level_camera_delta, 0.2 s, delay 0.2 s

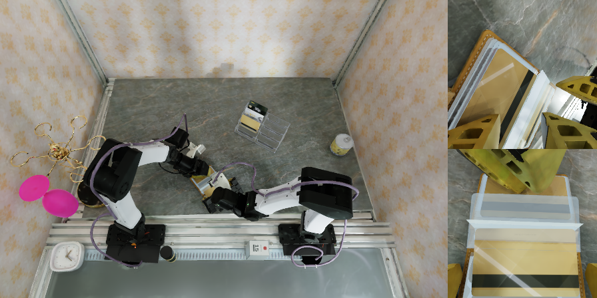R -8 938 348, -44 69 57, 78 -1 62, 92. L -50 926 407, 72 68 -14, 66 -74 -15, 27. Camera 960, 2 87 49, 100 -2 0

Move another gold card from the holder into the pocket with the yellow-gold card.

R501500500500500500481 L497505497499500503501
